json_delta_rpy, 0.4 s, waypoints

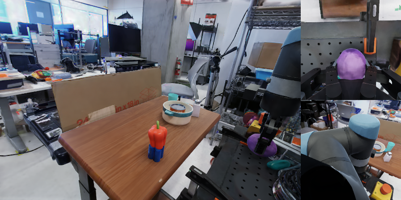R 327 -77 52, 0 0 -100, 0 -100 0, 45. Camera 354 406 300, 59 -71 -37, -75 -66 8

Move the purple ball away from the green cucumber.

{"arm": {"position": {"x": 10.2, "y": 33.7, "z": 2.0}, "rotation": {"roll": 0.0, "pitch": 0.0, "yaw": 16.6}, "grip": 0.06}}
